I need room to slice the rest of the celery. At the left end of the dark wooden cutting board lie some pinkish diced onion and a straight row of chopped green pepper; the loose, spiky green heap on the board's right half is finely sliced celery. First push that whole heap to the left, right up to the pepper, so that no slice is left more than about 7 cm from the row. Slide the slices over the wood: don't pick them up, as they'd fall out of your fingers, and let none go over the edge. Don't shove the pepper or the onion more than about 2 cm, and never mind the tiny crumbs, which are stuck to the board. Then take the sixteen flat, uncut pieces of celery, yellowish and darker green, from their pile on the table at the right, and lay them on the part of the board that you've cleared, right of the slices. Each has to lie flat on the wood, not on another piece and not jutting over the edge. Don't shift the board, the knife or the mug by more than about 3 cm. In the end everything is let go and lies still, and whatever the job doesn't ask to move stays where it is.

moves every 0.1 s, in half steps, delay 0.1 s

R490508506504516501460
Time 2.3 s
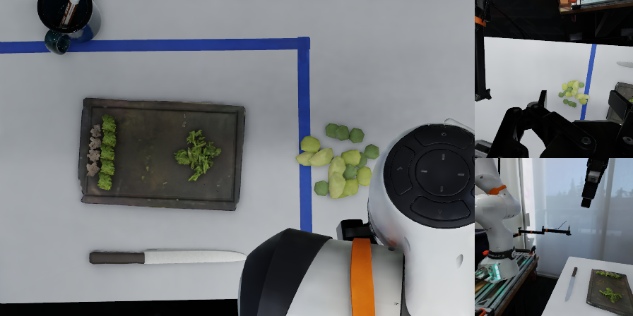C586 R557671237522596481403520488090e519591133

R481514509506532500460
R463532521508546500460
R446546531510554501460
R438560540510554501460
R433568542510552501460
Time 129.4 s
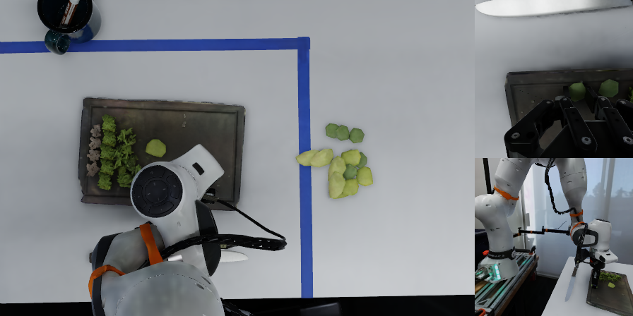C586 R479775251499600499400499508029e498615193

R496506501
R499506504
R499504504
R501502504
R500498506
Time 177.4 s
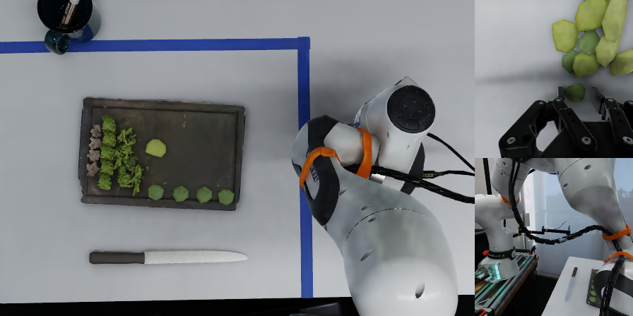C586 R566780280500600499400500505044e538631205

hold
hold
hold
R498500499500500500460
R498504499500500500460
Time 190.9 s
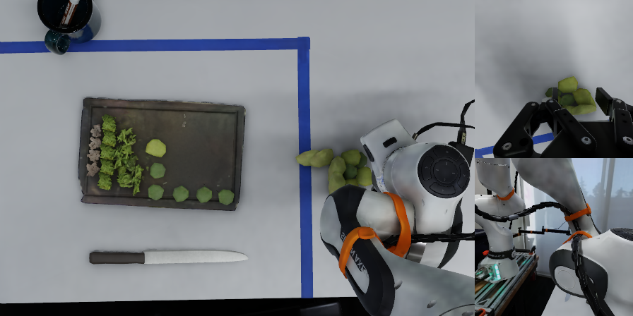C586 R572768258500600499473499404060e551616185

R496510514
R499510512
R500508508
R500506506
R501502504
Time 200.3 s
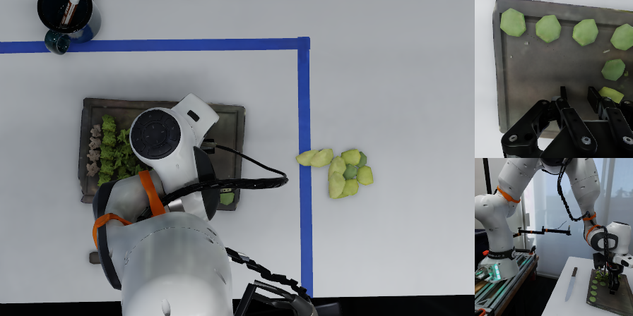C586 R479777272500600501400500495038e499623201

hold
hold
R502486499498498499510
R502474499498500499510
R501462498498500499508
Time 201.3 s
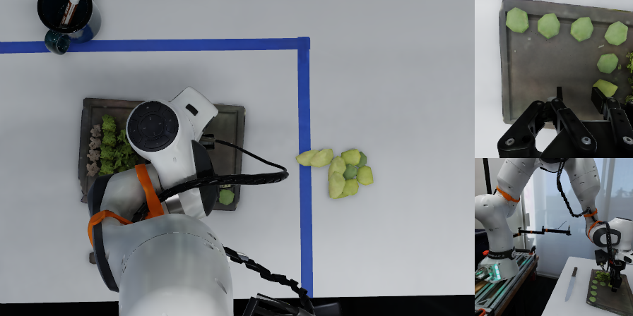C586 R479772273500600500400500495048e499621199

R502478484
R503484482
R505486481
R505486483
R504486485
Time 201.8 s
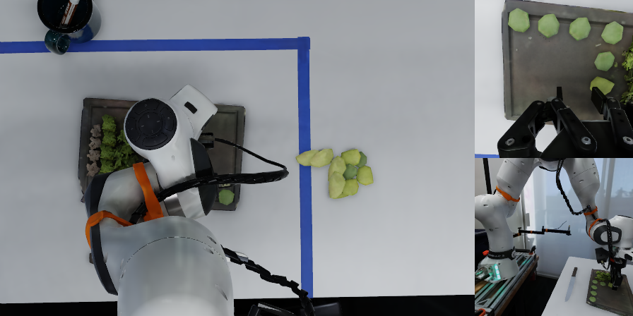C586 R479770273500600499400500495048e500619198

R503488488
R502492492
R501496496
hold
hold
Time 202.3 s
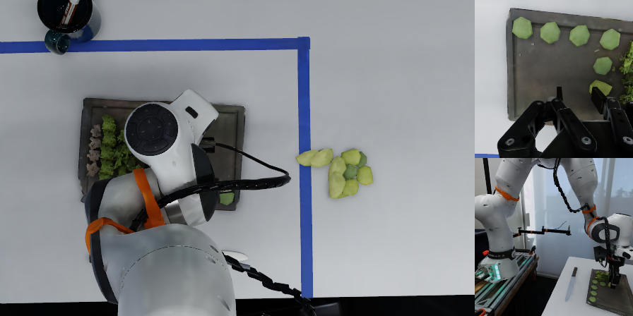C586 R479768271500600499400500495048e500617196

R499504504
R499504504
R499504504
R499504504
R499504504
R499504504
R499504504
R499504504
R499504504
R499504504
R499504504
R499502504
R499502504
R499502504
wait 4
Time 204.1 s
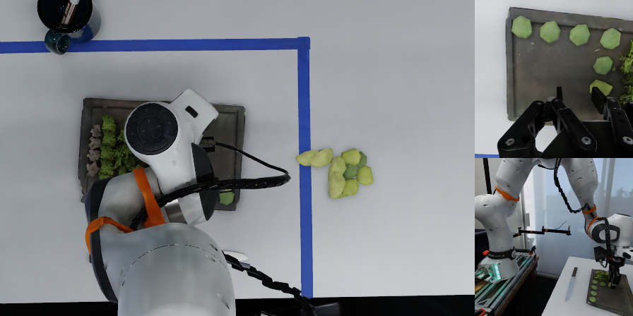C586 R479768272500600499400500495048e501617197

hold
R515500498500486500500
R530500495500474500500
R558500492500466500512
R580500486502462501512
R572500484502468499509
R577496481502470499500
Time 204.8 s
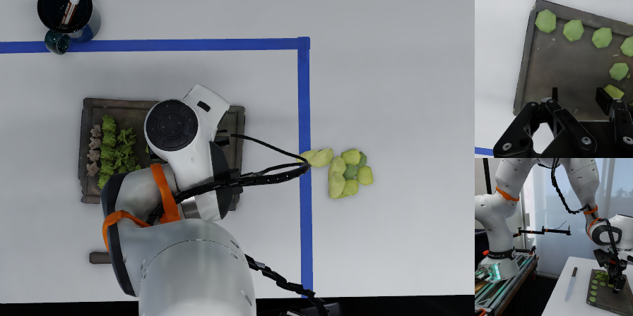C586 R487769272500600498402499479060e504618197

R578492477504470499500
R581490476504470501500
R590486474504468501500
R594484473504468501500
R592482472504468499500
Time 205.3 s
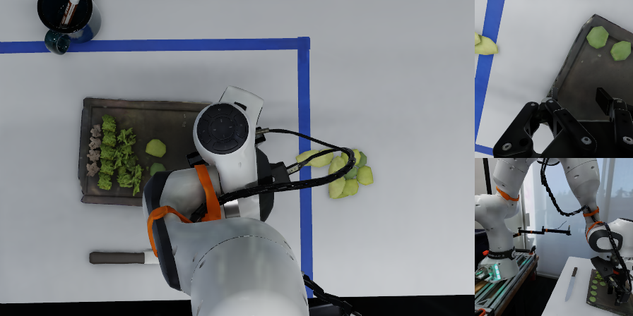C586 R504771271500600498408499462060e513617198

R590482472504468499500
R588482471504468499500
R586482473504468499500
R587482475504468499500
R589482476504468499500
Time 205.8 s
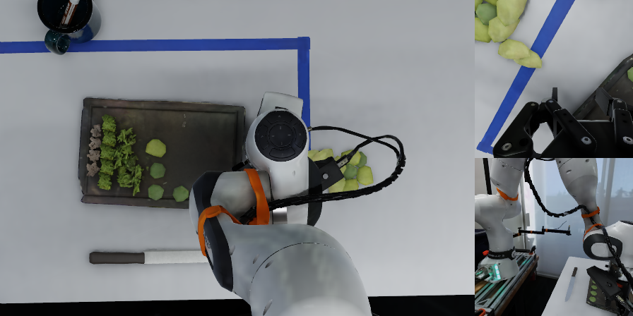C586 R522771268500600498416498445060e523616197

R587484475504468499500
R587484475504468499500
R587484475504468499500
R585484477504468499500
R585486477504468499500
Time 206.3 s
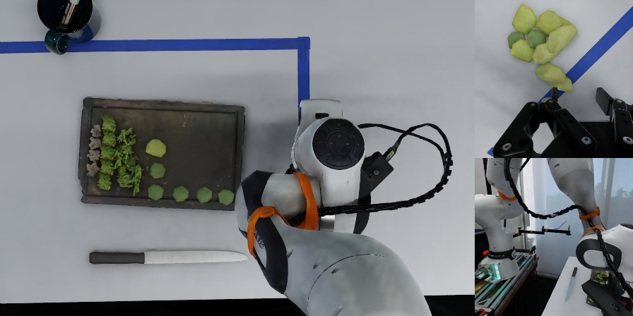C586 R541771265499600498428498431060e533616194

R586486479504466499500
R584488481504466499500
R581488484502466499500
R573490490502468499500
R562492493502470499500
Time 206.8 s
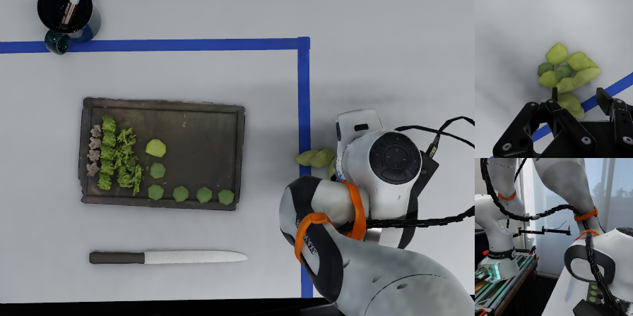C586 R558770262499600499443499418060e542616190

R542494497501478498500
R532498496501478498500
R525500498501478498500
R521500497501478498500
R521500499499480498500
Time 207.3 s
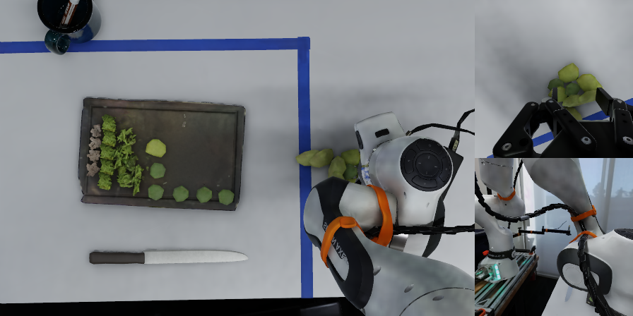C586 R567769261499600500455500411060e547616188

R519500499498482499500
R513500499498486499500
R513502499500482500500
R515502500501476498500
R515502500501472498500
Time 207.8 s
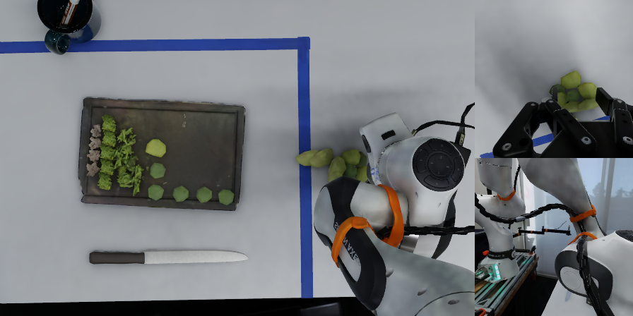C586 R570769260499600500464499407060e549617187

R510502501501478498500
R504500501501486498500
R500500500500492500500
hold
hold
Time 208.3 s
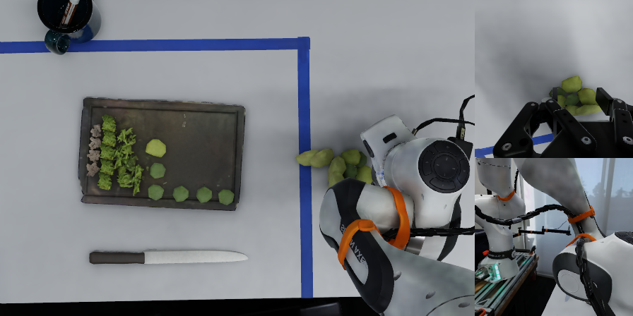C586 R572769260499600500473500404060e551617187

hold
hold
hold
hold
hold
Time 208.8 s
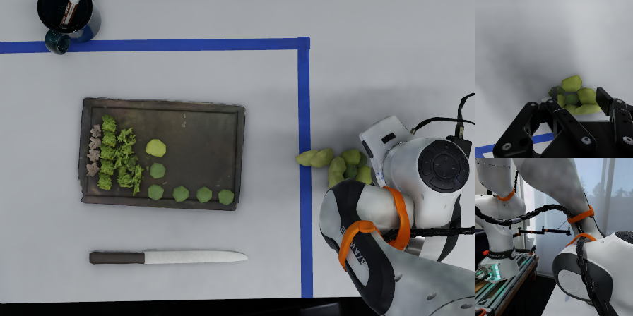C586 R572769260499600500475500403060e551617186

hold
R500516500501506498493
R500532500501508498493
R500532500501508498495
R503536503501508498500
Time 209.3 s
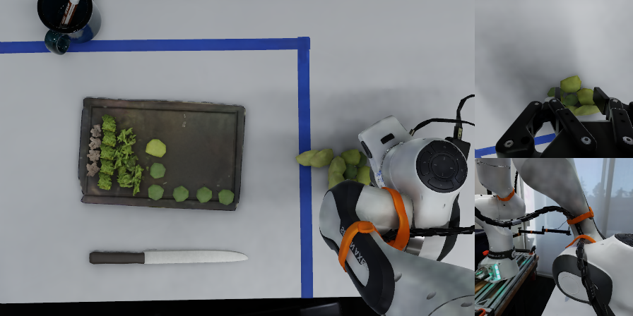C586 R571771259499600499474499403053e552618187

R505536505502508499500
R507534506503508497500
R506528508503506497500
R506524508503504495500
R504522509503504495500
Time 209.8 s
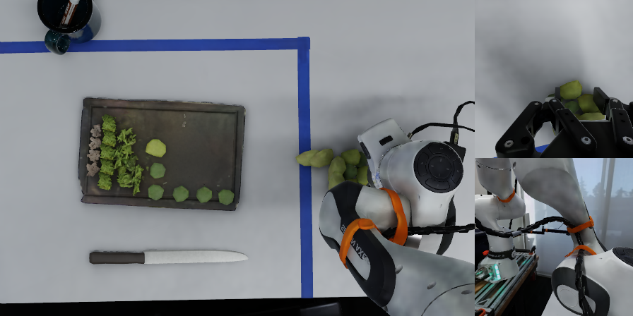C586 R571776259498600498471498404053e554622189

R504520507503502495500
R504520507
R506518508
R507514506
R507510506
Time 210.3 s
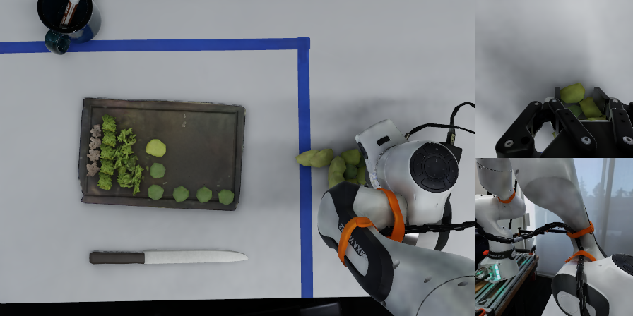C586 R571780259498600499470498405053e554624191

R505506505
R505504505
R504502507
R503502505
hold
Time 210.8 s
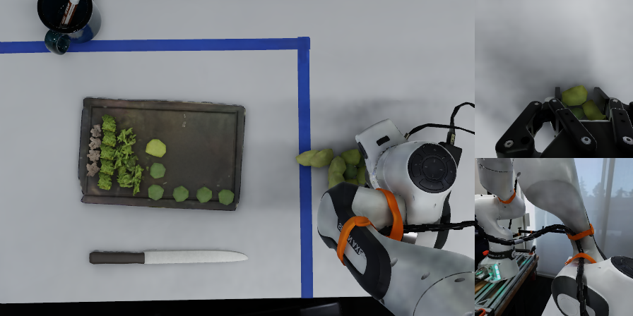C586 R572781260499600500470499405053e554625192

hold
hold
hold
hold
R499502498
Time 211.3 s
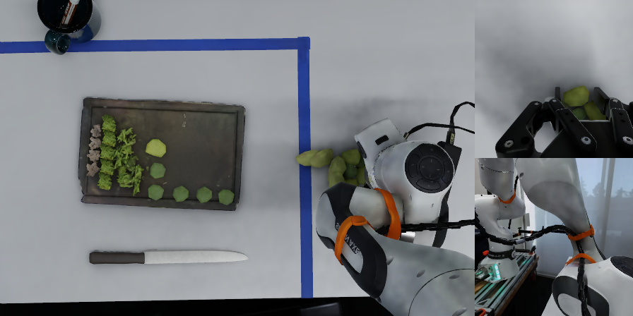C586 R572781260500600500470500405053e553625193

R499506498
R499508498500500500460
R499510498500500500460
R500512500500500500460
R499510498500500500460
R499512498499500502463
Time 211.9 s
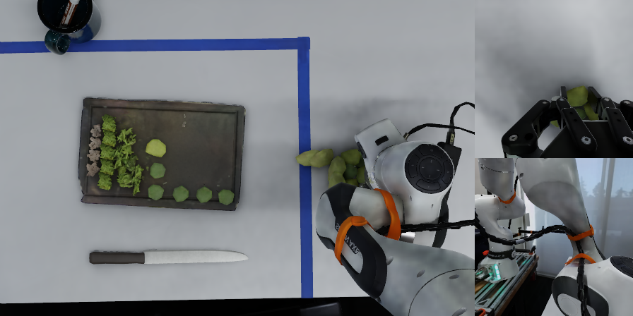C586 R572781260500600500470500405037e553625193

R499512498499500502463
R499512498499500502463
R499512498
R499512498
R499510498
R500500500500500500490
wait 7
R500490500
R500480500
R500462500
R500444500
R499432498
R494428492
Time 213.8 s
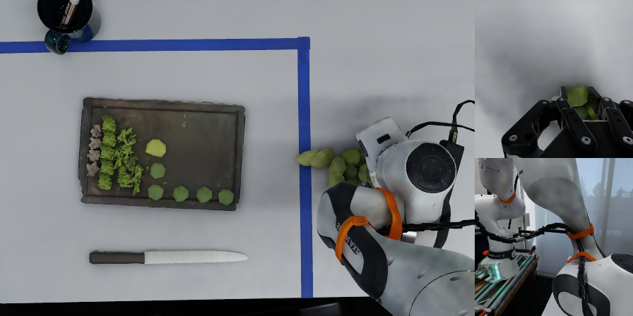C586 R573778261501600501470502405037e552624192

R476440488497512503490
R459452483495526505490
R429468486495536505490
R406476490495538505490
R414480490495530505490
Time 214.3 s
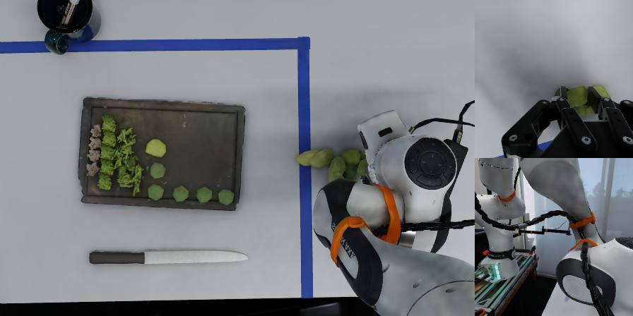C586 R569772263502600501459502409037e549619190

R413480492497528503490
R418480491498528501490
R415480492498530501490
R408480495498530499490
R403480497500532500490
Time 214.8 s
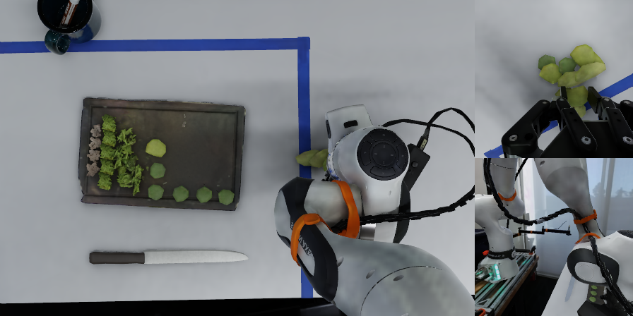C586 R552772264500600500444500417037e541618193

R405480498500532500490
R406482496500532500490
R406482496500532500490
R410482497499530502490
R408482497499530502490
